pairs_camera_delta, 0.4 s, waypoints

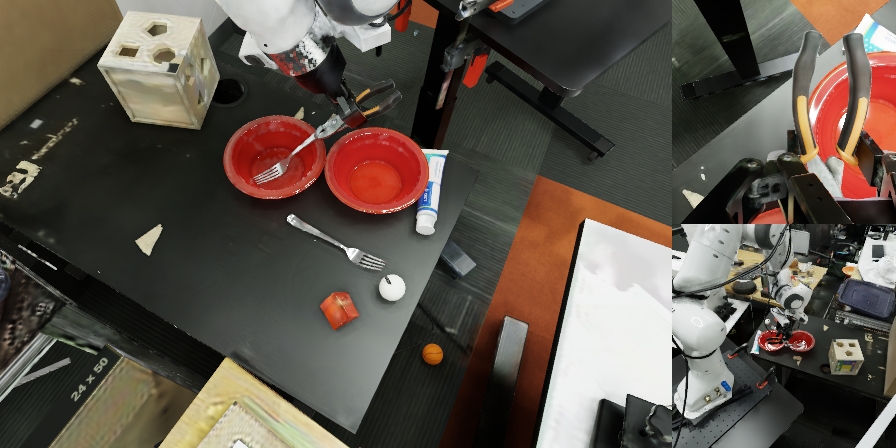R 31 -185 707, 43 27 86, 37 82 -44, 44. Camera 653, 0 -46 -89

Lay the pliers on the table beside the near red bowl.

position x=-55 y=-58 z=+9 rotation rx=-0.4 ry=+5.6 rz=+30.0 grip=-40
